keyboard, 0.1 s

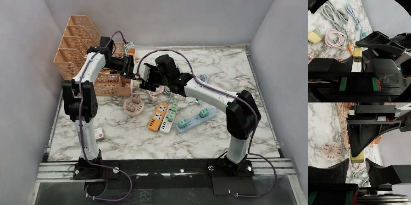R -41 756 564, -76 48 45, 19 -50 85, 57. L -72 754 570, 92 39 3, 34 -79 -52, 26. Camera 948, 0 87 50, 100 0 0

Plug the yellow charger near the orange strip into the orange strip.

R> d15 r13 w13 i1 e2 l2 x1 L> x26
